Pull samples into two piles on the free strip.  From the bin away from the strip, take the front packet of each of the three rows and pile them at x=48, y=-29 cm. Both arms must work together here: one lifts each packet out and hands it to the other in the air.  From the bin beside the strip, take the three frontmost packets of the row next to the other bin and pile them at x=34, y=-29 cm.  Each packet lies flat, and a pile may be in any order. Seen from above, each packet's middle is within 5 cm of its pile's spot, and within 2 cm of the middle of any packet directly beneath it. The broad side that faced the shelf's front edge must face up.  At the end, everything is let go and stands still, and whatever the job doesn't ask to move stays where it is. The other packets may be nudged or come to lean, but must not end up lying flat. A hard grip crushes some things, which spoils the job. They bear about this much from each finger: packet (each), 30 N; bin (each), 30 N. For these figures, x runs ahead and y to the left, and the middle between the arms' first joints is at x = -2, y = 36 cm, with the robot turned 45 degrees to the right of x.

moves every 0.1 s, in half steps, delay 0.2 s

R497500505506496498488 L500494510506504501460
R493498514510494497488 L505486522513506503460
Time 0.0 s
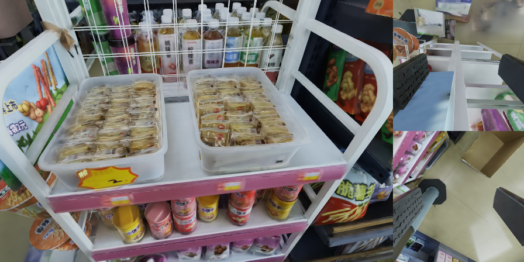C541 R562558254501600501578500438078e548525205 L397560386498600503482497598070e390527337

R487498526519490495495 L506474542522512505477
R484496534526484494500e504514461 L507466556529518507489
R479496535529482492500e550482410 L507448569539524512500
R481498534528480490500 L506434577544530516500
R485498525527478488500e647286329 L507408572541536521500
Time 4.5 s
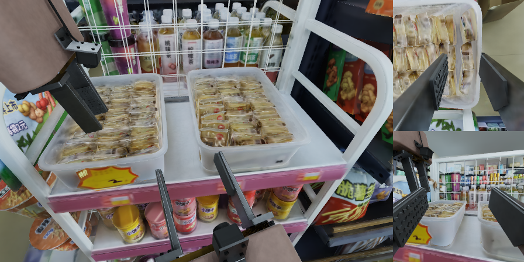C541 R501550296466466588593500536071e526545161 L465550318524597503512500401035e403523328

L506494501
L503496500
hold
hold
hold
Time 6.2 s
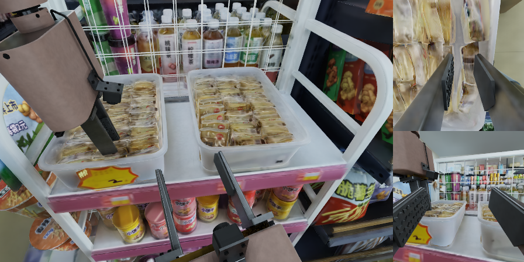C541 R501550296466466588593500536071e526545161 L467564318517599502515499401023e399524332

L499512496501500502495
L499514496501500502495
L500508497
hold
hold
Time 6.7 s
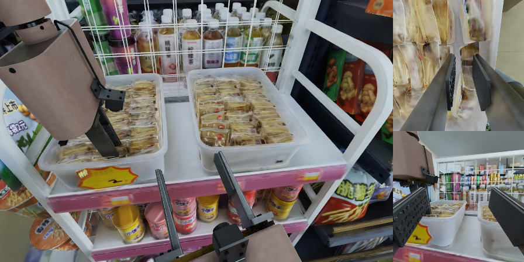C541 R501550296466466588593500536071e526545161 L468566318517599503515500401018e399524333

hold
L497506500
L497512500500502500500
L499510498500502500495
L500504500500500500495
L500500500500500500494
L500500500500500500495
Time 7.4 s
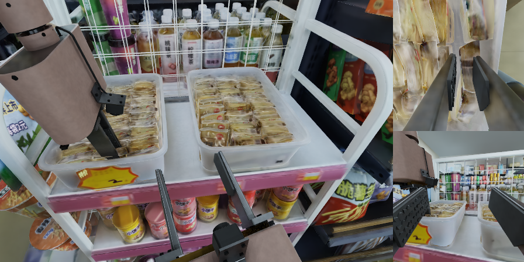C541 R501550296466466588593500536070e526545161 L467568318517599503515500401016e398525333

L498488501500500500495
L498476501500500500507
L500466503
L503462503
L503444503
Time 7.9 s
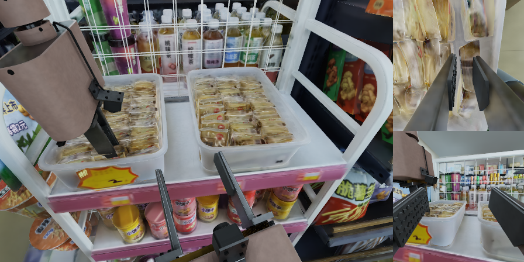C541 R501550296466466588593500536070e526545161 L467564318516599503515500401016e400522333

L500428503
L507418502495500497500e529446523
L514414501489498496500e527436533
L533438502477494493500
L549464504463490489500
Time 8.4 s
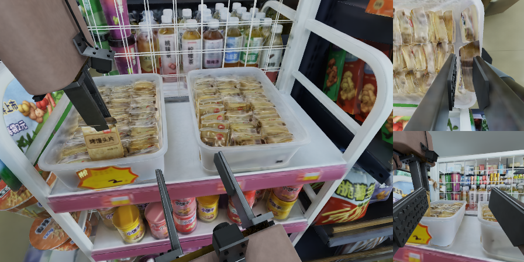C541 R501550296466466588593500536070e526545161 L469545318518598496516493402016e404514337

L555480501454486488500e479488541
L557486500450486486500e471492547
L556488506451486488500
L557488503451484488500
L550488501457486489500e479500525
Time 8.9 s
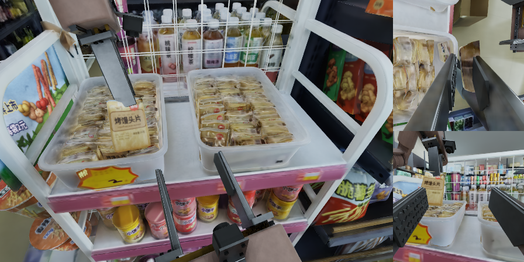C541 R501550296466466588593500536070e526545161 L482541318529588462523455414016e402510344

L544490503463488489500e478496531
L528496506475494495500
L521496504482496497500
L511498501490496498500
Le492496512
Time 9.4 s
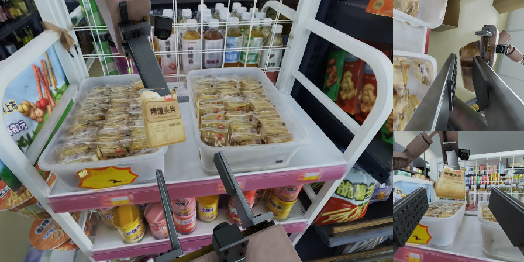C541 R501550296466466588593500536070e526545161 L492540318540570441525430434016e398510348

Le495494512
hold
hold
hold
hold
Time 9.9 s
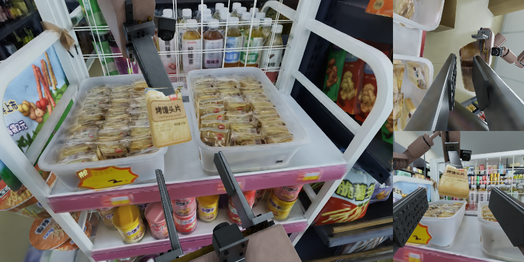C541 R501550296466466588593500536070e526545162 L493539318541569441525429434016e398510349

hold
R495496509
R488492517
R483490527
R479486535497498500500
R479484538
R482482538
R487484531500500500495
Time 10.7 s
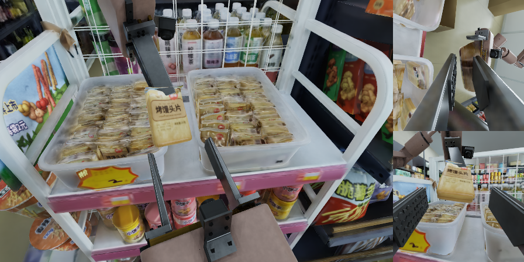C541 R497548304466468588593500536070e526546166 L493539318541569441525429434016e398510349

R490488526500500500495
R493494514500500500493
R498498504503500500493
R500500500500500500493
R500500500500500500493
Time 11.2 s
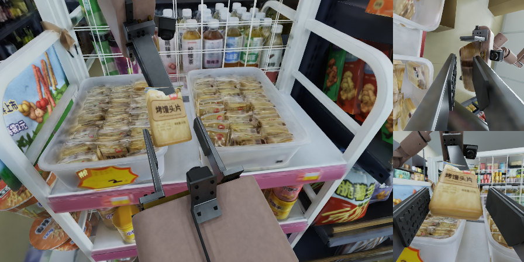C541 R495545309466467588593500536060e525546170 L493539318541569441525429434016e398510349

R500500500500500500493
R500500500500500500493
R500500500500500500493
R500500500500500500493
R500500500500500500493
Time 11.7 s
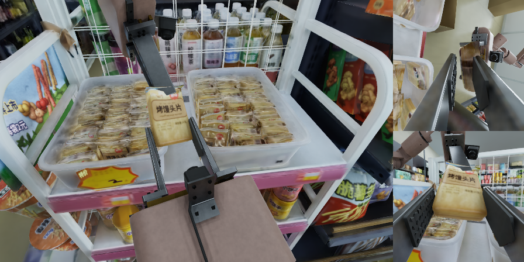C541 R494545309465467588593500537049e525547170 L493539318541569441525429434016e398510349

R500500500500500500495
R500500500500500500495
R500500500500500500507 L499500498501500502518
L499500498501500502518
R504510492 L496488511500500500506
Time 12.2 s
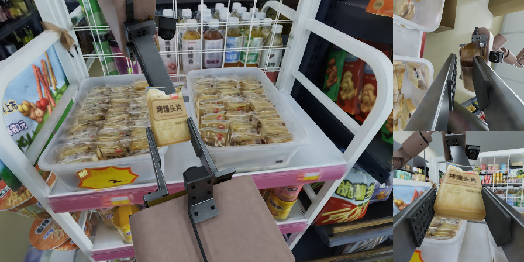C541 R494545309465467588593500537049e525546170 L493539318540570441526429434031e397509350

R508520481 L492478522e487474534
R526522481494502499500 L476484522509504505500e484468541
R542524489490506498500 L460498520520506509500
R577510512479512494500 L441518504530512514500
R602494533470514491500 L427536493539516520500
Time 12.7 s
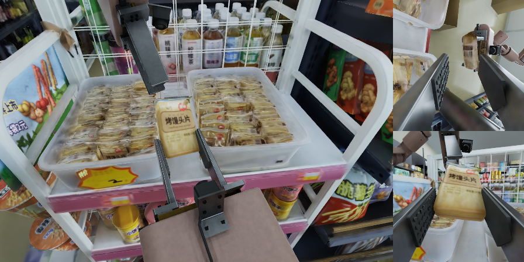C541 R500549306467470590594500535049e530543168 L488536321537574444526434430034e396505354

R615486540467516488500 L424540490542516520500
R617486542469516487500 L426540488542516520500e507484505
R616492544469514487500 L426542488542516520500e513488497
R616498550468514490500 L426540488543518521500
R614504554470510488500 L431536489539516520500
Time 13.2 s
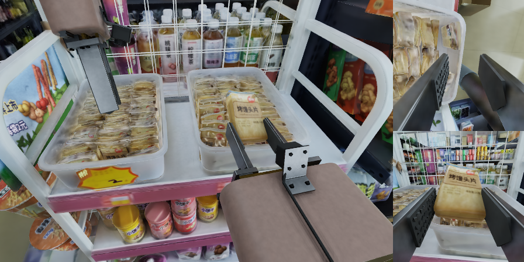C541 R528550316479501598598503521049e550526169 L468547319514595473524470408034e397503355

R608510556470508488500 L439532488535516515500
R602518559470506488500 L454524491526512513500e520530458
R603520563471504490500 L468516493518508509500e517538455
R584516558475502492500 L487510490508502504500
R567510551481502492500 L497502497
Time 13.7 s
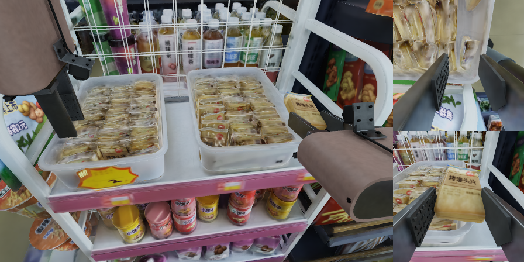C541 R557557329489531594599502511049e568498188 L453554317499600500515500401034e402504349

R549504538488500495500
R530506524492500496500 Le502518483
R510502512 Le502518483
R501500504 L502502496
hold
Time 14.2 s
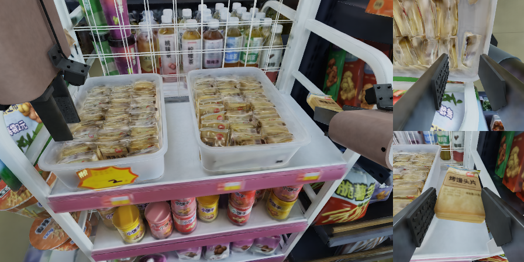C541 R569559337491542590600500510049e569484204 L453554317498600501515501401034e403508346

hold
hold
hold
hold
hold
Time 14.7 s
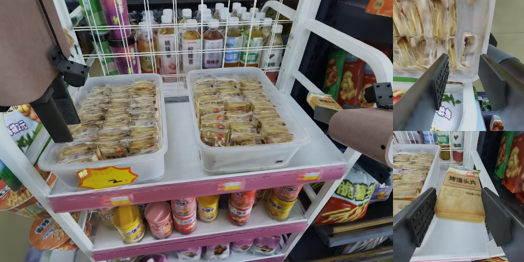C541 R569559338491542590600500510049e568484205 L453554317498600501515501401034e403508345

hold
R498514501 L500510500499500498495
R498526501 L500520500499498498495
R498544501 L499526498498498501493
R498560501498498501500 L499530498498498501493e490532482
R497562503 L500530500e491534479
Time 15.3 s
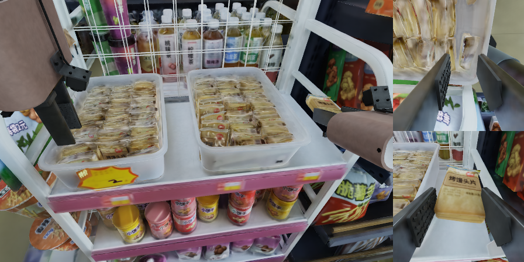C541 R569565338491542590599500510049e566489206 L453558316499600500515500401025e402511344

R494560502 L499526498
R497546500 L499520498
R497532500 L500516500
R497524500 L499514498e496520483
R497522500 L499512496e498522478
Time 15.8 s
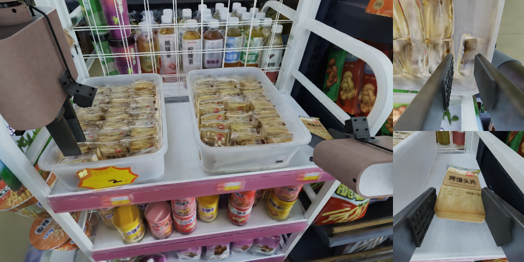C541 R569577338490542590599500511049e562499209 L453564316499600500516500401023e400516341

R498512501500500500515 L501510494
R498504501500500500515 L500510497
R500500500500500500505 L499512496500500500495
L501514494500500500495
L502508496e499514483
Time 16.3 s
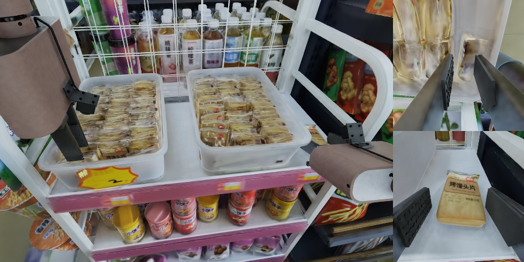C541 R569579339490542590599500511063e561501210 L453566316499600500516500401019e399519339

L500502497e499512486
hold
hold
hold
R502492490 L499508498
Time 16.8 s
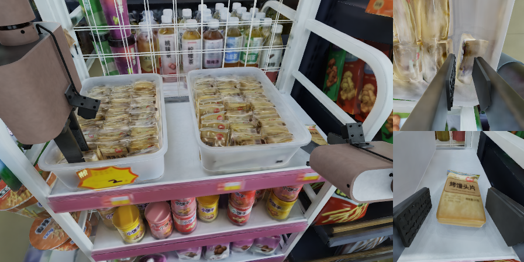C541 R568579338490542590599500511063e562500208 L453567316499600500516500401018e399521337

R505482483 L499514498
R505480475 L499510498502500499495
R510474471 L499504498502500499495
R507466455 L500500500500500500494e501508486
R507458442 L502500499498500501495e501510486
R499450426504500499500 L500488497498498501495
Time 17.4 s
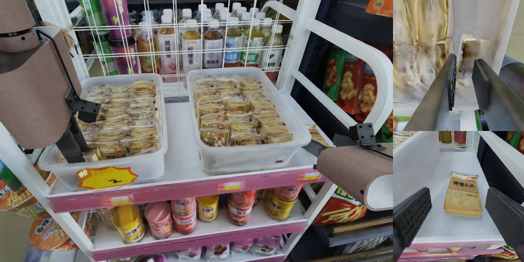C541 R568572330489543590599500512063e567496197 L453569316499600501516501401016e399522337

R484444415508498501500 L498476501500500500507
R454454416517496505500 L500466503
R430464423524496504500 L501460504
R415476425528496506500 L501444504
R405480431530494509500 L501428504
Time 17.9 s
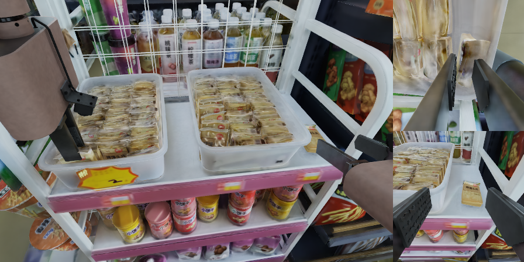C541 R556558312485527595599498516063e567500173 L452562315498600500516500401016e402518336

R394488440530492512507 L511418504496498498500
R390492448530490512507 L518414503491498495500e523432535
R382496460530486514500 L544440503476492489500e502444553
R381494471531484516500e431578492 L563468511463488486500
R378494481531484513500 L570484510456484487500
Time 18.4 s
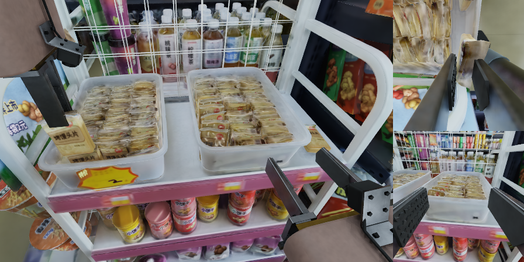C541 R531553300475500597597499525069e554522157 L458544315503599490518490402016e406509340

R377492489533482515500 L575488506453482487500e479486538
R394492494529484513500 L576488505453482487500e478486539
R414492496523488509500 L574488509453484487500
R439494498516492507500 L565492507459486487500
R458498499511494504500 L558494504463486489500
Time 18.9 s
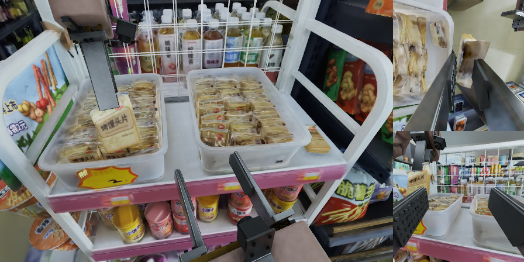C541 R501550296462470588592500539069e538538161 L479541316521583448528444422016e402505349

R479498499507496502500 L541494503474490493500e493488516
R496498501 L527496501483494495500e492484522
R500500500 L512500505493498498500
L501504504
hold
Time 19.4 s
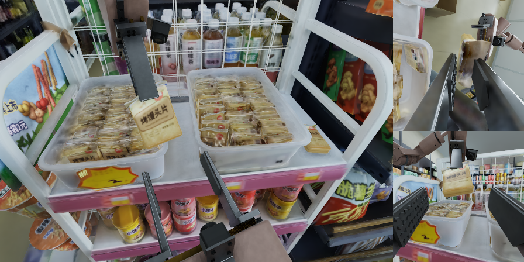C541 R497550296461466586591499541069e533542165 L487540316528571435530429436016e400504351

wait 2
R496496511
R492492519
R487488529497500500500
R482486535
R480484539
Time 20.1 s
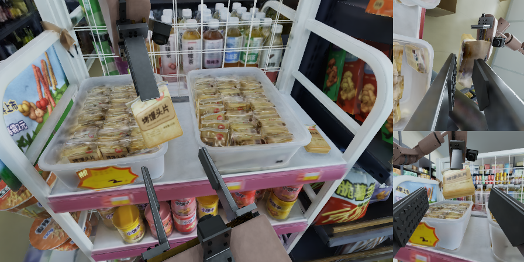C541 R496549300461467586591500541069e532542168 L487540316528571435530429436016e400503351

R480484539
R485486533500500500495
R487488526500500500495
R493494514500500500493
R498498504500500500493
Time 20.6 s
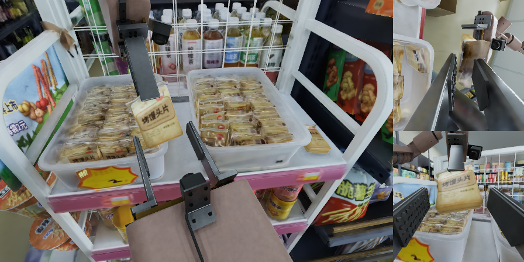C541 R492546308461468586591500541065e532543172 L487540316528571435529429436016e400503351

R500500500500500500493
R500500500500500500493
R500500500500500500493
R500500500500500500493
R500500500500500500493
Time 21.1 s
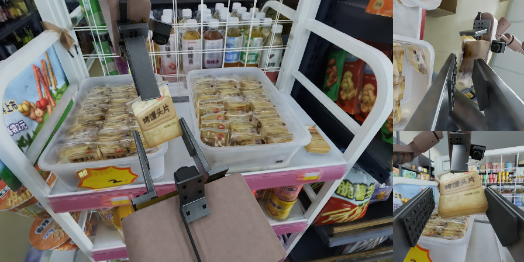C541 R491546308461468586591500542052e532543173 L488540317529571435530429436016e400503351

R500500500500500500493
R501500502500500500493
R501500502500500500495
R502500499500500500495 L499500498500500500518
R500500500500500500507 L499500498500500500518
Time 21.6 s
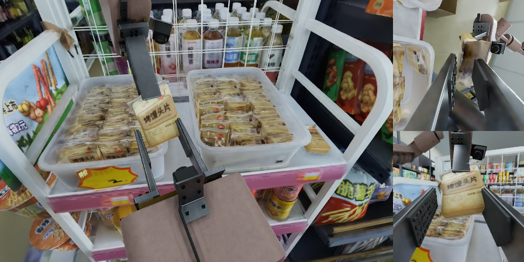C541 R491546308460467586591499542048e531543173 L488540317529571436529429436016e400503352

R502510490 L498488510500500500506
R508522481 L492478519e489474527
R530524483494504499500 L488484523512500498500e483480532
R550522488490506498500 L483496524522502498500
R583510510479512494500 L480514511535506495500
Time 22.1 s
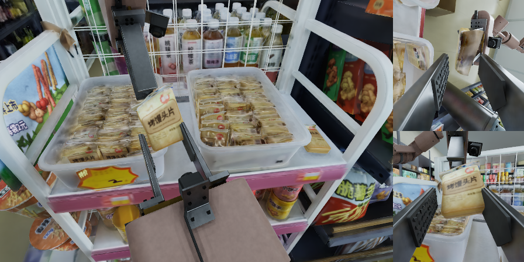C541 R495549306462470587592500540049e535540171 L485537319528574438529432432034e399502354

R609496532471518490500 L482530500545506495500
R620488539470520488500 L481540495549508494500
R623488539470520488500 L479540496549508494500
R621492543470518488500 L478538495547508495500e498514494
R619498548470516488500 L479538494547508495500
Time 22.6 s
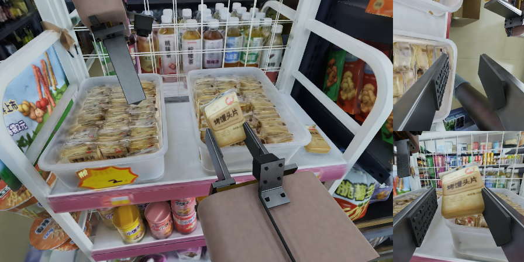C541 R521549314475494597597503525049e549529170 L481544320529590468522461411034e397503355

R615506553470512488500 L482534494545508495500
R612510558468510490500 L485532494540508496500
R609516564468508490500 L489522496530506496500e512546454
R601520567471504490500 L491514495520504496500e508556447
R587516563477502491500 L495510491506500498500
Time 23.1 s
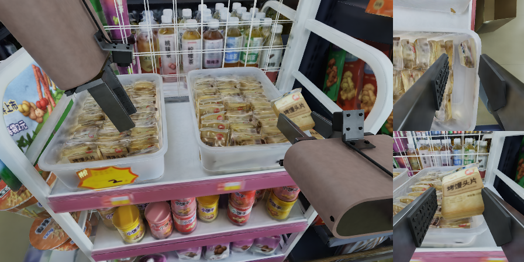C541 R554556328488528595599503512049e566501187 L476553321532595504515499401034e398508351

R570514554480500491500 L501504494
R546506540485500494500 Le504520476
R527506527491498495500 Le504526471
R511502514 L501500494
R501500504 L502498496
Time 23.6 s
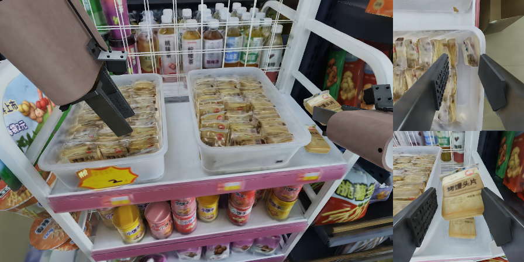C541 R569559339491542590600501510049e568484205 L475554319533594505515500401034e399515345

L500498500
hold
hold
hold
hold
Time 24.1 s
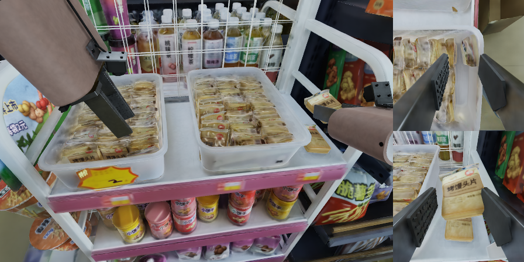C541 R569559339491542590600501510049e568483208 L475553319533594505515500401034e399516343

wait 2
R500516500 L507510502501500502495
R500532503 L517520505503500500495
R498552504 L521526506500502500493
R497568503 L522530508500502500493e498522478
R497560500 L512530505500500500495e496530473
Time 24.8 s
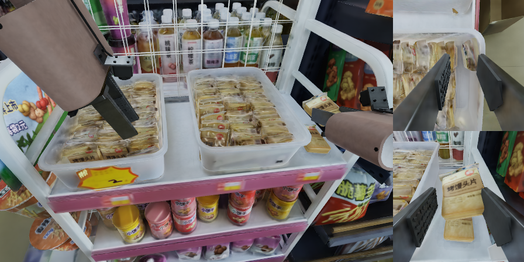C541 R569566340491542590599500510049e566488209 L479557320533594506514501401026e399517342

R494544499497500500500 L503528497
R497532500 L500522497
R498522501 L500518500
R498512501500500500515 L499514498e496518480
R497506500500500500515 L499510496e498520476
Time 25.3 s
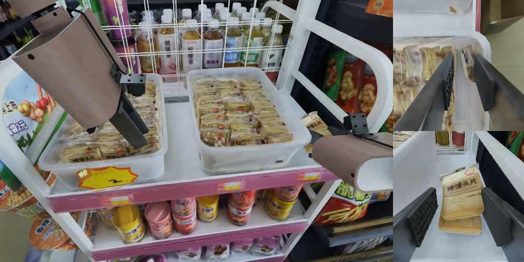C541 R569575340491543590599500510049e562495211 L480562320533594505514500401022e398521338

R500502500500500500505 L501510494
R500500500 L500512497
L500512497500500500495
L501514494500500500495
L500508497e500512484
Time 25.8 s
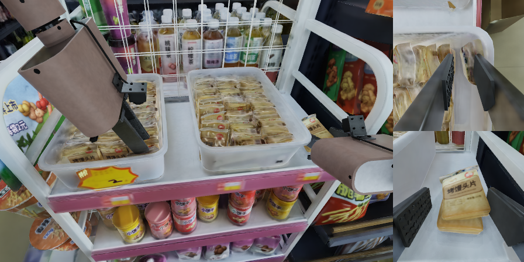C541 R569576340491543590599500510063e562496212 L480566319533594505514501401019e397524335

Le500508487
hold
hold
hold
R502492490 L502506499
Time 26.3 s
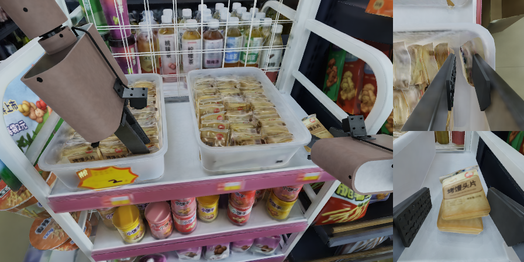C541 R569576340491543590599500510063e562496211 L480567319533594505514501401018e397526334

R503482482 L502512499
R507478474 L500510500500498500495
R512474470 L499504498500498500495
R508466452 L500502497500500500494
R511458437 L499502498498500501495e500508487
R496450423506500501500 L498488501498500501495e504502489
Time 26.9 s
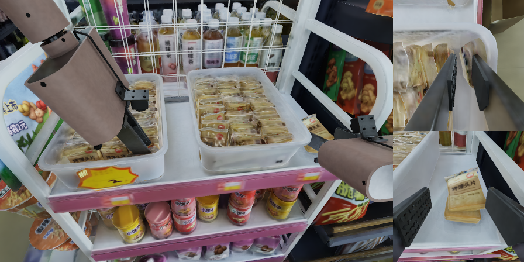C541 R568570332490543590599500511063e567492201 L481568319533594506515501401016e397526333

R480446413511498501500 L499478498500500500507
R450460414519498505500 L501468502
R426474419526496507500 L501462502
R410484421530494509500 L501444502
R400494422530494509500 L500430503
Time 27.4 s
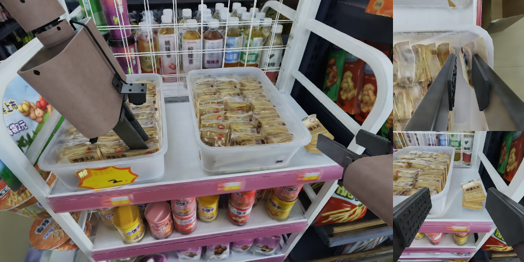C541 R557557313486529595599499515063e569496176 L480563320532594506514501401016e399524333

R394496434533494512507 L508418504495500497500
R389494446537492514507 L513414503490498498500e528442528
R383496461538490515500 L526438500475494495500e510454538
R379494475541488516500 L540464501463492489500
R393494486538488515500 L544482503454490488500
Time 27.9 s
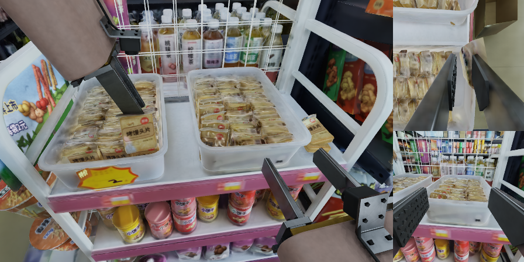C541 R526552298475490596597499525069e551525158 L484543319536593493517486402016e404515337

R408494492533490512500 L544488500451490488500e475500536
R433494498525494508500 L546490499450488489500e472498541
R456496500515496506500 L545490505450488489500
R477498501507498502500 L541490503456488490500
R493498501 L534494501462490492500e481502521
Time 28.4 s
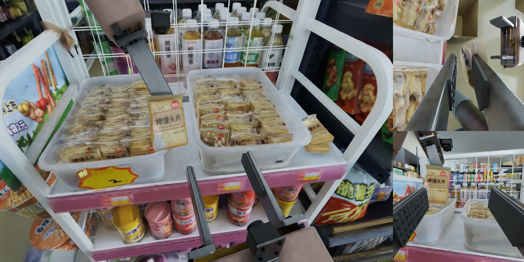C541 R509550297471467590595500531069e536539162 L495540319546580461521447418016e400514343

L524496498472494494500e480496529
L515498506483496498500
L507498502493498498500
L501498502e494500508
Le496496508
